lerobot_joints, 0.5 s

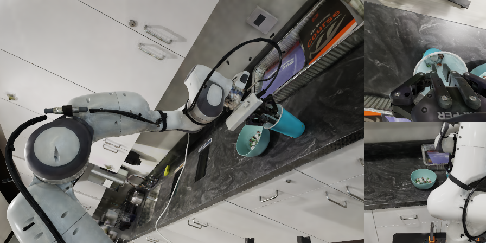R joints -13 28 6 -119 -3 147 -22, 585 -71 95, 0 1 -100, -27 96 1, 21. Camera 73 -539 541, 57 80 -21, 24 -40 -88
{"j1.pos": -12.8, "j2.pos": 27.5, "j3.pos": 5.6, "j4.pos": -119.0, "j5.pos": -3.2, "j6.pos": 146.8, "j7.pos": -22.1, "grip.pos": 24}

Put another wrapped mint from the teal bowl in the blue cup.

{"j1.pos": -12.7, "j2.pos": 25.8, "j3.pos": 5.5, "j4.pos": -119.1, "j5.pos": -3.2, "j6.pos": 145.2, "j7.pos": -21.7, "grip.pos": 24}
